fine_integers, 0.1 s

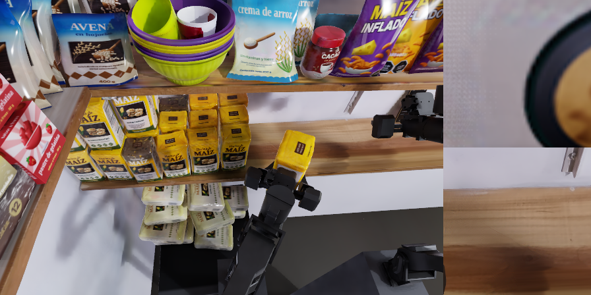R 352 -223 288, 78 2 -63, 1 -100 -1, 86. L 233 98 242, 88 -45 -13, -46 -89 0, 70. Camera -115 294 794, 62 -3 -79, -5 -100 0
35166,-22312,28796,-28193,-98,-13524,8590,23346,9755,24231,20968,-5062,18324,6987

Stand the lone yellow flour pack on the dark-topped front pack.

35155,-22312,28788,-28195,-116,-13532,8600,21672,10885,22978,21154,-5077,18271,3032
